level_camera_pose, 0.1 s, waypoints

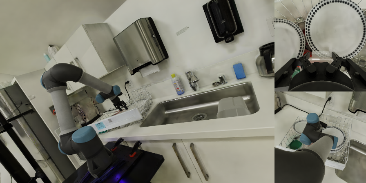R -310 335 1264, 16 98 14, 76 -3 -65, 85. Camera 572, -9 18 98, 89 45 0
R423584566516598514576497435085

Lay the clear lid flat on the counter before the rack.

R422585565515598513576497435085
